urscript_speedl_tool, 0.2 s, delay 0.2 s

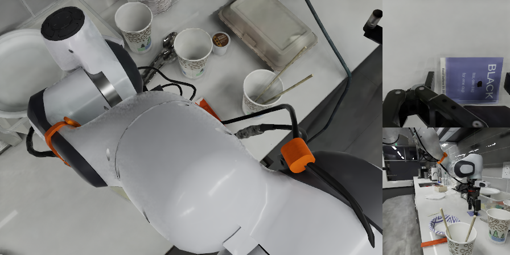R -184 757 305, 3 100 -1, -86 2 -50, 89. Camera 768, 0 95 33, 100 0 0

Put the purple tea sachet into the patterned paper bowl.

speedl(in_tool([0.003, 0.001, -0.002, 0.02, -0.01, 0.00]), a=5)
rq_move(0)
